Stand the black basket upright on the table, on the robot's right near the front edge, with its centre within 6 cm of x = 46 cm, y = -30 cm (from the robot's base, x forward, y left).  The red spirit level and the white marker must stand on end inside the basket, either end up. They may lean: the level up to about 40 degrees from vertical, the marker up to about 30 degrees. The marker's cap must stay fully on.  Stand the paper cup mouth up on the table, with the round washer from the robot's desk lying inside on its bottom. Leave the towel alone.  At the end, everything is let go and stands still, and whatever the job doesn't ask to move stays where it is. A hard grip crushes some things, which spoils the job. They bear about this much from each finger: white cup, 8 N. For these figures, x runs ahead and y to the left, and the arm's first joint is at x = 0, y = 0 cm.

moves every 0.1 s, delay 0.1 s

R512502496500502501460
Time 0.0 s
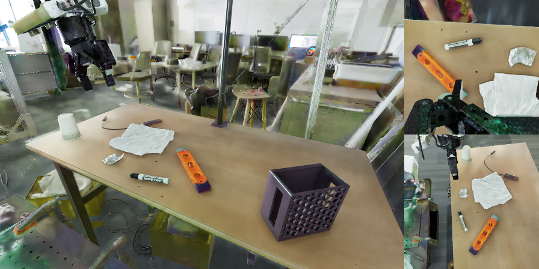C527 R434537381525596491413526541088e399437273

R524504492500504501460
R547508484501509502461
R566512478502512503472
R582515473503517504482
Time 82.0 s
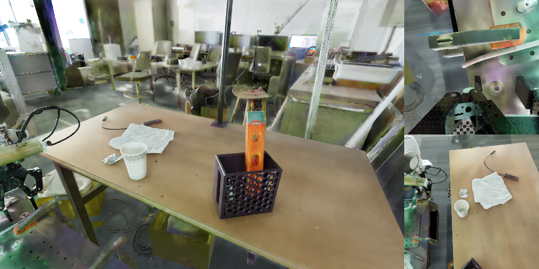C527 R388607341521596484437500422041e406441310

R499505500502500502491
R499505500501500503500
R498504501501500503500
R498503502501500503500
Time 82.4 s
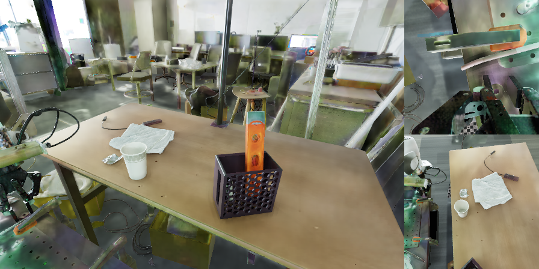C527 R389608340522596484437501422026e407441312

R498503503502500503500
R498502503502500503500
R498502503502500503500
R498502503502501503500
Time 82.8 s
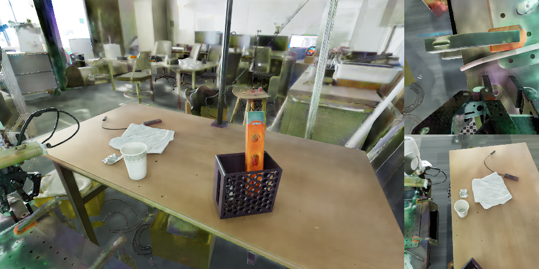C527 R389608340522596484438501422026e407441312

R498502503502501503500
R498502503501501503500
R498502503501501503500
R498502503501501503500
R498500503501501503500
R498497503501501503500
R497497505502501504500
R495497506503500505500
R496499506503499505500
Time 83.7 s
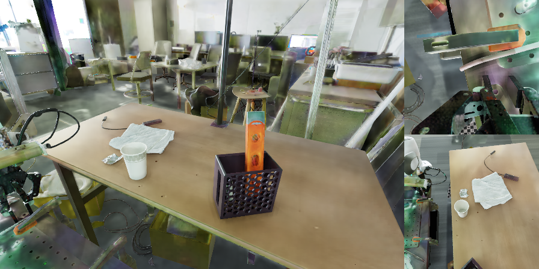C527 R388608340521596484437501423026e407441312

R498500505502499505500
R500501504502499504500
R500502503502499504500
R501503502501499503500
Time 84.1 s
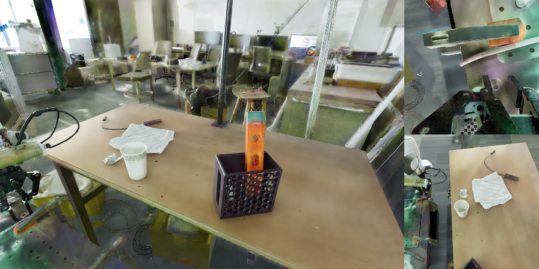C527 R387608341520597485437501423026e407441312

R500504501501500503500
R500504501501500503500
R500504501501500503500
R500504501501500503500
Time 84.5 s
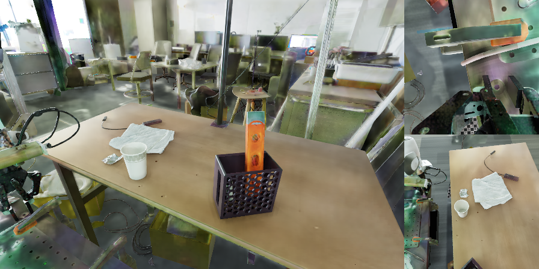C527 R388608341520597485437501422026e407442312

R500504501501501503500
R500504501501501503500
R500504501501501503500
R500504501501501503500
